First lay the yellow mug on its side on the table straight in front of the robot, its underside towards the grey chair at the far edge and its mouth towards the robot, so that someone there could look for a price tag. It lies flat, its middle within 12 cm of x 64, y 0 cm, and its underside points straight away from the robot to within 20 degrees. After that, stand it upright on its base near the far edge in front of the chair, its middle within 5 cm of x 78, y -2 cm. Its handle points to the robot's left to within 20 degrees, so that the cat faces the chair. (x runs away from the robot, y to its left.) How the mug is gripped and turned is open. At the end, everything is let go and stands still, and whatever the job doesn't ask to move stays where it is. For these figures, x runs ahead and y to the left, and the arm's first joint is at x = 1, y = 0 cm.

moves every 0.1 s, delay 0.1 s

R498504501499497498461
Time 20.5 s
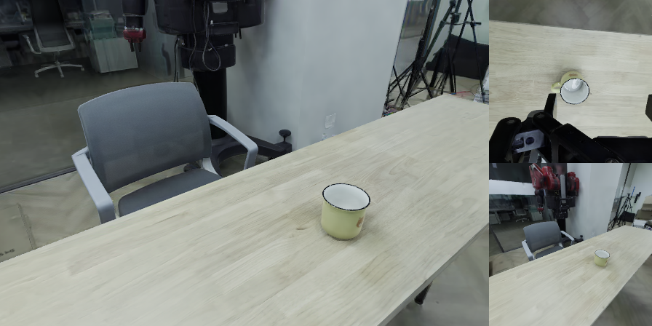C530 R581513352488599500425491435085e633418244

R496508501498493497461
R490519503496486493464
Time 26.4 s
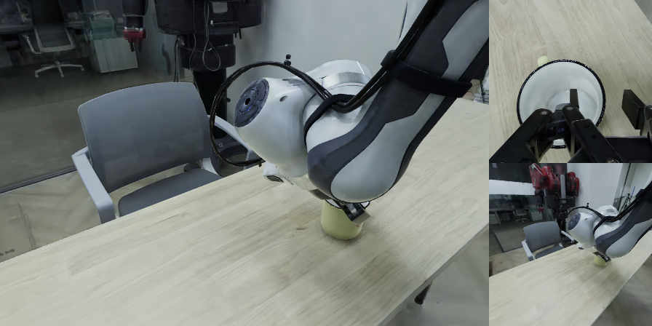C530 R553595371560573532529517406046e565455295

R505515504499500503500
R504513504500499503500
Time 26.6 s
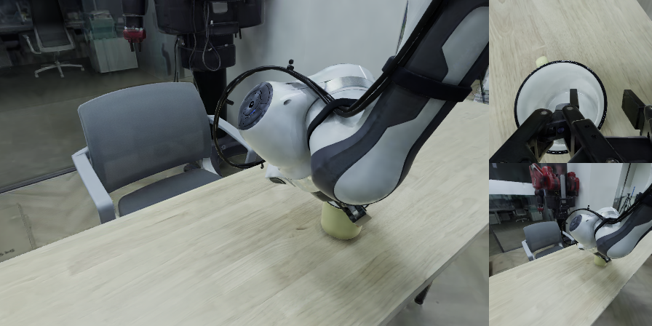C530 R554597371560573531529516406046e565456295

R503513504500499503500
R503513504500499504500
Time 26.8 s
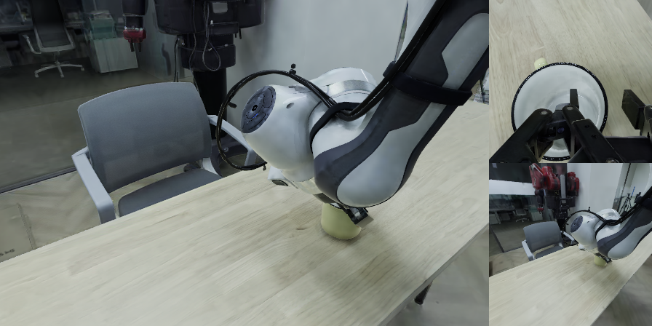C530 R555598371560573531529516406046e565457296

R502513503499500504500
R501510503499500504500
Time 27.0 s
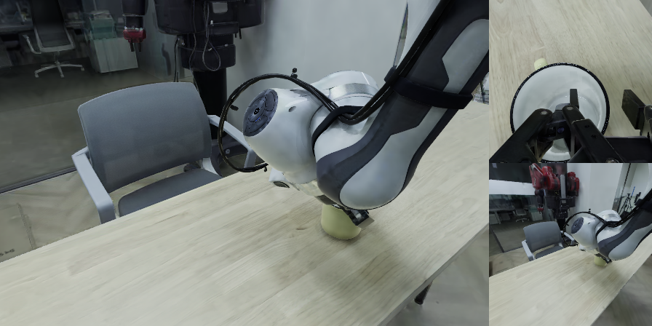C530 R556599372560573532529517406046e565457296

R500508502499500504500
R498507502499500504500
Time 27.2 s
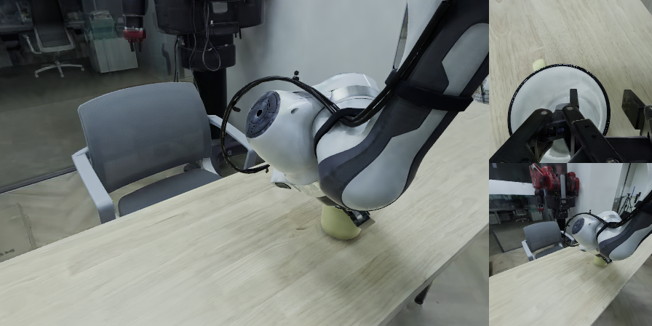C530 R557600372560573531529517406046e565458296

R498506501499499503500
R497506501499499503500
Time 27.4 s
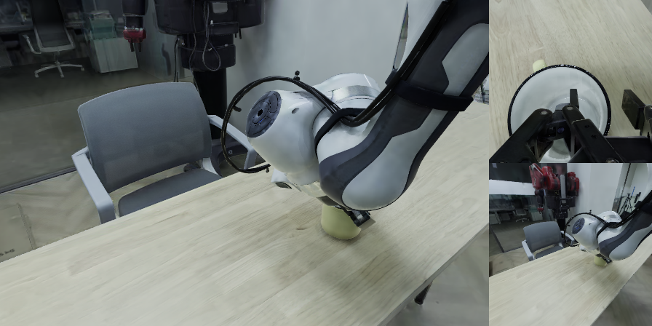C530 R557600372560573531529517406046e565458297

R499505500
R500504500
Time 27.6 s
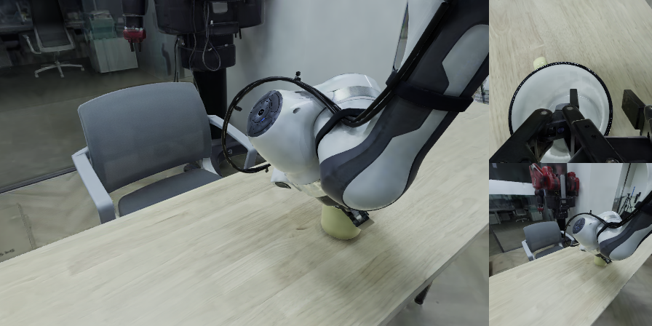C530 R556601373559574531529517406046e565458297

R500502499
hold
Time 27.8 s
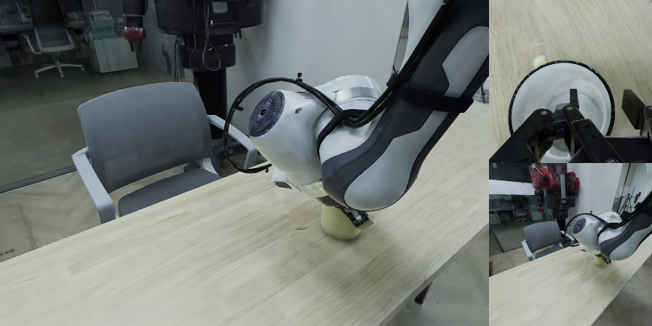C530 R556601373558575531529517406046e565458297

R500500498
R500500498
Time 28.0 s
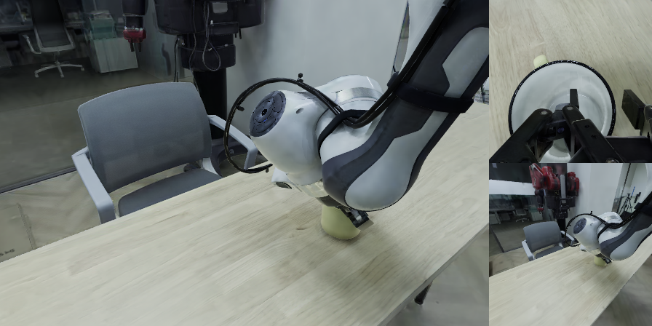C530 R556602373558575531529517406046e565458297

R500499498
R500499498
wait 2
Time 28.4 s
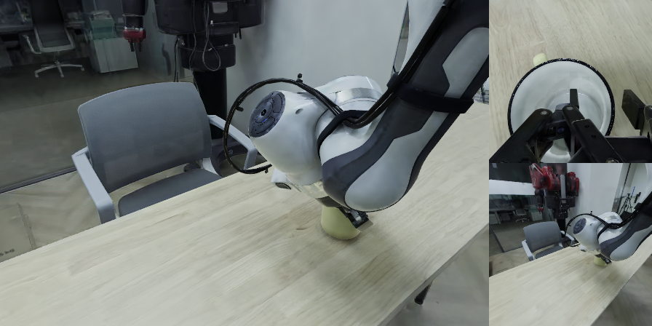C530 R556602373558575531529517406046e565458297

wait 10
R501499500500500500460
R501499500500500500460
